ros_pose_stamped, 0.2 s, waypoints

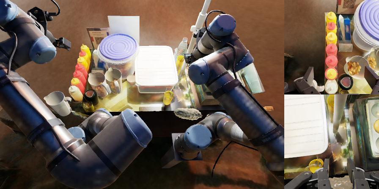R 353 -307 347, 31 -3 -95, -9 -100 0, 33. L 380 363 432, 49 0 -87, 0 -100 0, 87. Camera -188 -11 936, 52 -3 -86, -3 -100 2
right_pose: {position: {x: 0.3534, y: -0.3070, z: 0.3469}, orientation: {x: 0.986, y: -0.045, z: 0.158, w: 0.006}}
right_gripper: {position: 0.0331}
left_pose: {position: {x: 0.3805, y: 0.3630, z: 0.4325}, orientation: {x: -0.968, y: 0.002, z: -0.252, w: 0.000}}
left_gripper: {position: 0.0873}

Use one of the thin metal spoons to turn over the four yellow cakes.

right_pose: {position: {x: 0.3392, y: -0.2618, z: 0.2965}, orientation: {x: 0.993, y: -0.061, z: 0.097, w: 0.003}}
right_gripper: {position: 0.0338}
